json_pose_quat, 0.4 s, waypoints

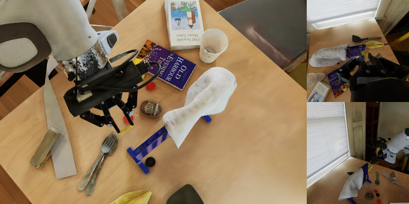R 557 3 292, 58 -18 -80, -35 -94 -4, 30. Camera 687 -45 941, -16 20 -97, 77 64 0
{"arm": {"position": [0.557, 0.003, 0.292], "rotation": [0.037, 0.931, -0.175, 0.318], "gripper": 0.030}}

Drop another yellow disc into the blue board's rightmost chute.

{"arm": {"position": [0.591, -0.002, 0.288], "rotation": [0.038, 0.921, -0.118, 0.369], "gripper": 0.000}}
